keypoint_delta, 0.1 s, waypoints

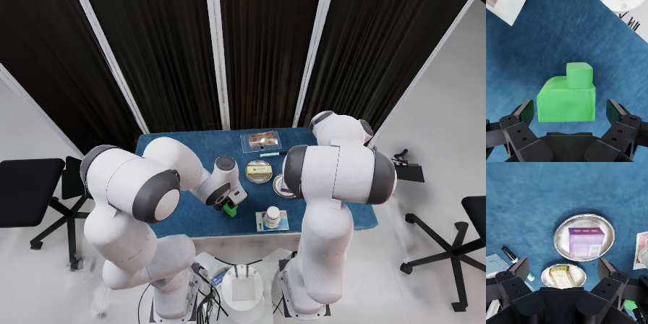R 279 959 620, -44 89 10, -22 0 -97, 82. L -74 1051 482, -2 100 1, -76 -1 -65, 85. Camera 1102, -1 83 56, 100 1 0

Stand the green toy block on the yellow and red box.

R499500500501500496503500505 L504507500505502498503499500
